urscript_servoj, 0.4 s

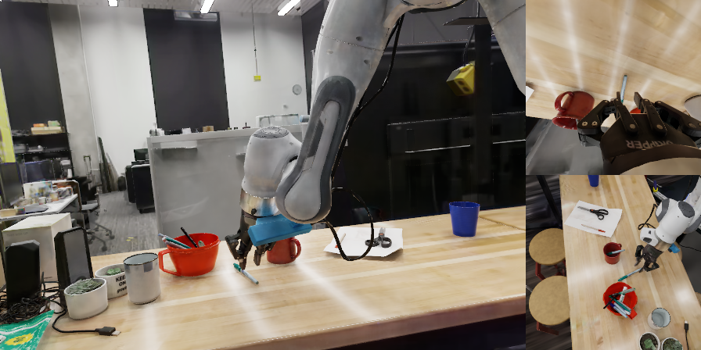R joints 24 19 -19 -134 -32 176 49, 599 77 49, 39 -8 -92, 20 98 0, 32. Camera -28 544 354, 76 -64 -12, -65 -76 -7
servoj([0.4162, 0.3265, -0.3302, -2.3360, -0.5610, 3.0653, 0.8633])
rq_move(156)

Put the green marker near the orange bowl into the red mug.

servoj([0.4387, 0.3333, -0.3602, -2.3414, -0.5699, 3.0848, 0.8899])
